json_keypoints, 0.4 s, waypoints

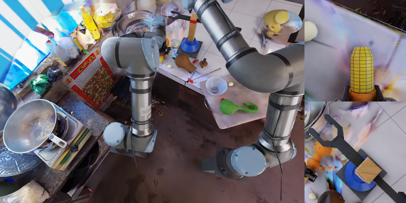R 752 0 364, 29 19 -94, 54 -84 0, 88. L 685 208 21, 0 1 -100, 0 100 1, 35. Camera -108 3 973, 38 19 -91, 21 -97 -11
{"right": {"points": [717.0, -22.8, 477.0, 722.7, 44.7, 364.2, 781.3, -45.6, 364.6]}, "left": {"points": [684.8, 207.2, 140.7, 684.9, 235.3, 20.8, 685.1, 180.6, 20.5]}}

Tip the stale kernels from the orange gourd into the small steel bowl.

{"right": {"points": [717.2, -22.8, 476.9, 723.2, 45.0, 364.4, 780.9, -45.8, 364.2]}, "left": {"points": [658.6, 197.3, 230.5, 656.7, 201.9, 110.2, 658.9, 181.7, 111.1]}}
